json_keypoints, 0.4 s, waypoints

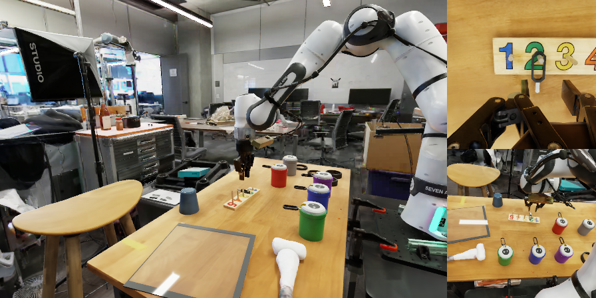R 617 -30 85, 0 0 -100, 12 99 0, 36. Camera 251 832 426, 46 -86 -23, -88 -48 -1
{"arm": {"points": [616.9, -29.2, 204.8, 613.2, -57.6, 84.8, 620.2, -1.5, 84.7]}}

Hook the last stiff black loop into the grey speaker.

{"arm": {"points": [618.0, -30.0, 147.1, 614.3, -59.3, 27.2, 621.6, -2.0, 26.9]}}
